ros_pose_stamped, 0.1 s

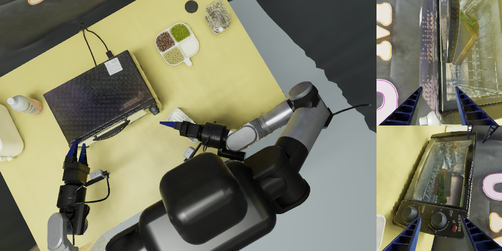R 294 -20 170, 60 73 -34, 21 26 94, 59. L 383 278 207, 79 -54 -29, -34 1 -94, 52. Camera 171 -48 1347, 7 -4 -100, -50 -87 0
right_pose: {position: {x: 0.2941, y: -0.0200, z: 0.1702}, orientation: {x: 0.275, y: 0.770, z: 0.542, w: 0.193}}
right_gripper: {position: 0.0592}
left_pose: {position: {x: 0.3829, y: 0.2783, z: 0.2073}, orientation: {x: -0.438, y: 0.673, z: -0.551, w: 0.225}}
left_gripper: {position: 0.0515}

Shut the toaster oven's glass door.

right_pose: {position: {x: 0.2941, y: -0.0201, z: 0.1701}, orientation: {x: 0.275, y: 0.770, z: 0.542, w: 0.193}}
right_gripper: {position: 0.0602}
left_pose: {position: {x: 0.3865, y: 0.2785, z: 0.2063}, orientation: {x: -0.440, y: 0.673, z: -0.550, w: 0.225}}
left_gripper: {position: 0.0504}
